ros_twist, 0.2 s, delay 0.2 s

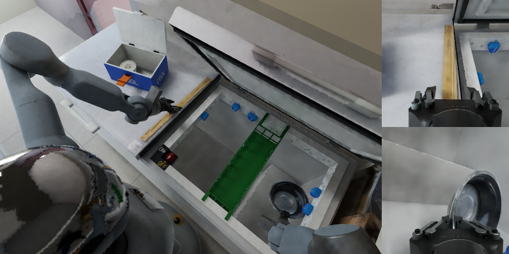R 483 -411 -181, 55 -8 -83, 81 28 51, 9. L 520 300 30, 71 -1 -71, -1 -100 0, 56. Camera 117 -136 883, 36 31 -88, 65 -76 0

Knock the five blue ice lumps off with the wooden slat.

right_twist: {linear: {x: 0.000, y: 0.000, z: 0.000}, angular: {x: 0.00, y: 0.00, z: 0.00}}
right_gripper: {position: 0.002}
left_twist: {linear: {x: 0.001, y: 0.000, z: -0.003}, angular: {x: 0.00, y: 0.00, z: -0.03}}
left_gripper: {position: 0.014}
